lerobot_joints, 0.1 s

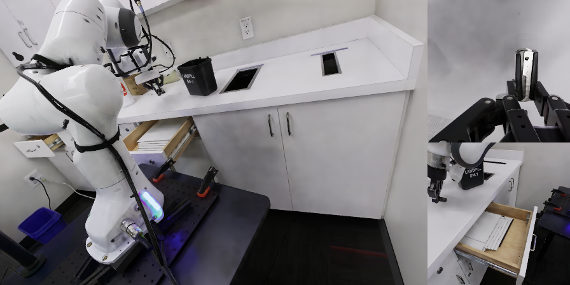R joints 25 56 21 -70 -28 144 13, 650 547 57, 30 22 -93, -64 77 -2, 26. Camera -150 -498 356, 62 59 -51, 52 -80 -29
{"j1.pos": 25.5, "j2.pos": 55.8, "j3.pos": 21.4, "j4.pos": -69.6, "j5.pos": -28.1, "j6.pos": 143.6, "j7.pos": 13.2, "grip.pos": 29}

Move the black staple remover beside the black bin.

{"j1.pos": 24.7, "j2.pos": 55.1, "j3.pos": 22.0, "j4.pos": -70.9, "j5.pos": -27.6, "j6.pos": 142.9, "j7.pos": 12.8, "grip.pos": 0}
